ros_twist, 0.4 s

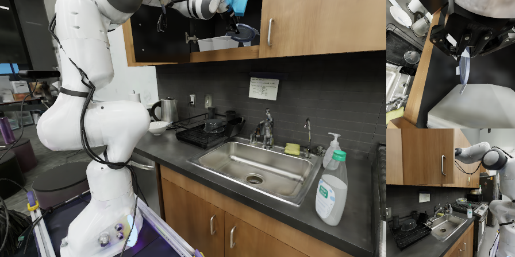R 765 81 774, 86 12 -49, 49 4 87, 22. Camera -157 -500 597, 67 68 -31, 70 -71 -4

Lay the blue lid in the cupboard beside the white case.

twist: {linear: {x: 0.011, y: 0.001, z: -0.021}, angular: {x: 0.00, y: 0.01, z: 0.00}}
gripper: {position: 0.000}
